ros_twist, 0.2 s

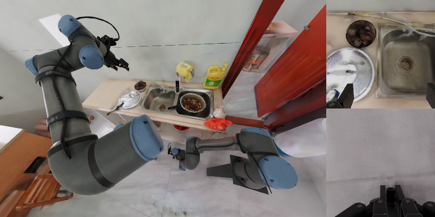R 100 96 -774, 1 6 -100, 100 -8 0, 13. L 367 464 431, 49 2 -87, 2 -100 -1, 87. Camera -116 -3 746, 53 26 -80, 26 -96 -14

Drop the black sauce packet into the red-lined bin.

right_twist: {linear: {x: -0.001, y: -0.004, z: 0.044}, angular: {x: 0.00, y: 0.00, z: 0.00}}
right_gripper: {position: 0.000}
left_twist: {linear: {x: 0.000, y: 0.000, z: 0.000}, angular: {x: 0.00, y: 0.00, z: 0.00}}
left_gripper: {position: 0.087}
